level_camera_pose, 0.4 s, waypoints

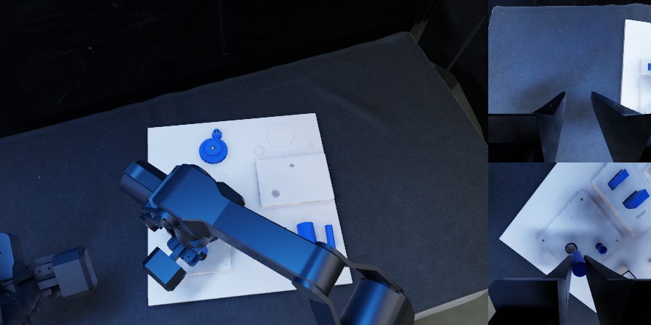R -77 703 187, -2 100 2, 63 0 77, 12. L -308 614 125, -17 83 54, 95 0 30, 32. Camera 771, 0 90 44, 100 0 0
R481676297498600502563500577012 L423653281483583554595500530032

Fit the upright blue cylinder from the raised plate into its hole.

R479679296499600501562499578006 L423654281483583554595500530032
